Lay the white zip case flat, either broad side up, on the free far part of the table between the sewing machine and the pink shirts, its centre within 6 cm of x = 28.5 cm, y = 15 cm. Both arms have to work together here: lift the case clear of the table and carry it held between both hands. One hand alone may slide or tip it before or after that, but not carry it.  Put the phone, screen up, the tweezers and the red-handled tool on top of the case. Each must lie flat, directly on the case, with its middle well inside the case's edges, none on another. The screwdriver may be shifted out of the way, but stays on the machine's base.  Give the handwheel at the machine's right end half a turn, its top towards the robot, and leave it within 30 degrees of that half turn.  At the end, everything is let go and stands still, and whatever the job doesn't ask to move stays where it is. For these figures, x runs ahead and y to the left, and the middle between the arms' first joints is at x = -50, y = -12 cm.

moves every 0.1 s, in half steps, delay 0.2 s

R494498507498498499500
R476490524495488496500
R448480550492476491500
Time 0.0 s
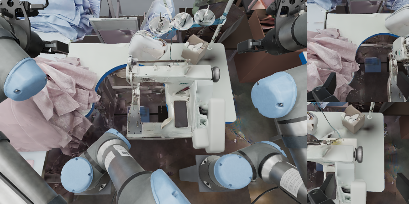C567 R583624351498589546600499506087 L417623348500587549600499501088

R416474574487464488500
R388474595481454486500
R360480612478446483500
R337492620478440483500
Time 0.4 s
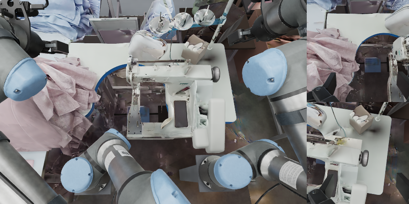C567 R571620362496592538597494525087 L417623348500587549600499501088

R315508622478436483500
R302528616476434483500
R293546605476432483500
R294562589477436485500
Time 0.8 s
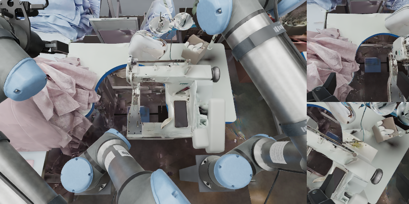C567 R534622386495598520575491566087 L417623348500587549600499501088

R303574570479440488500
R323578551480448490500
R351574534482456491500
R386562521487466494500
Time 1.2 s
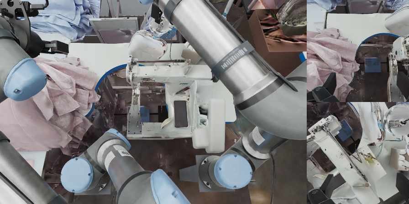C567 R502633398498600506548496588087 L417623348500587549600499501088

R428540511493478496500
R470518504496490499500
R491504502
hold
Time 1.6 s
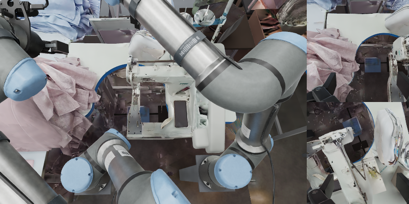C567 R487642401500600500533500594087 L417623348500587549600499501088

hold
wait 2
R493522523
R481584580
R471664646
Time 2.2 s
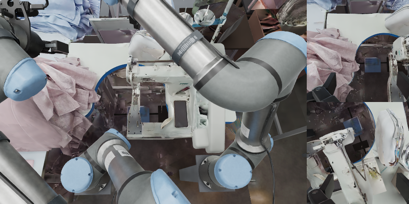C567 R486645404500600499533500594087 L417623348500587549600499501088

R476722678
R490728666
R501670613
R504584551
